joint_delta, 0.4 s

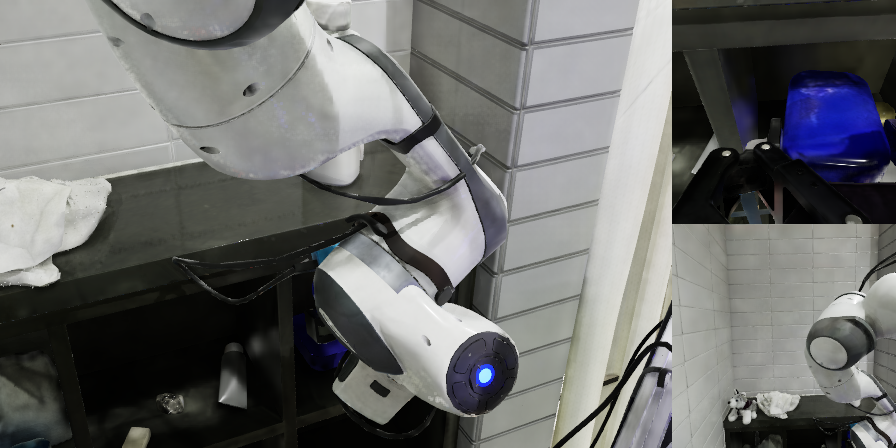R joints 28 65 -27 -134 -144 123 35, 438 -224 -115, 69 -58 -44, -65 -76 -2, 72. Camera 71 422 441, 44 -74 -51, -86 -51 0

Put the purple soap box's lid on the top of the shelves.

R570434525410589478467459
